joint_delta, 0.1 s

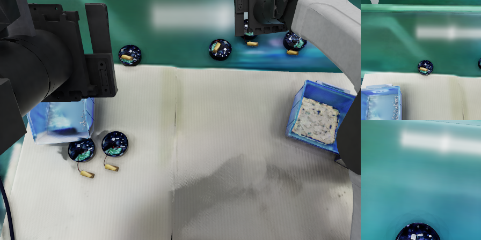R joints 8 144 118 -23 0 0, 601 -116 9, 65 8 -75, 13 -99 1, 73. L joints 1 73 71 -40 -1 0, 340 207 226, 74 2 -67, 3 -100 0, 74. Camera 156 68 537, 35 0 -94, 0 -100 0

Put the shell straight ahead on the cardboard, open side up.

R503503509504501501500
